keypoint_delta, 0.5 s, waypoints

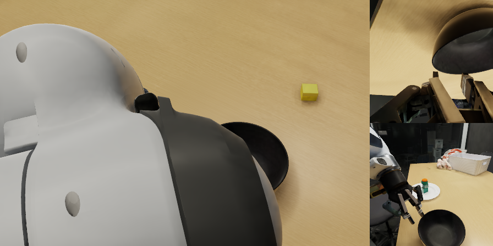R 54 730 510, 71 69 10, -3 -11 99, 35. Camera 856, 0 77 64, 100 0 0

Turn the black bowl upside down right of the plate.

R514525493507489485519482493
